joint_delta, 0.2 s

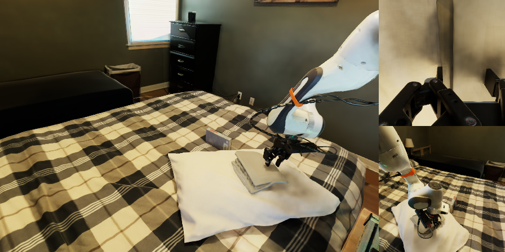R joints -15 25 -8 -137 26 161 -23, 445 -202 151, 4 8 -100, 42 90 9, 56. Camera 189 552 744, 65 -56 -51, -63 -77 6

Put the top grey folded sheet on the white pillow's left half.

R508498494496494502513461
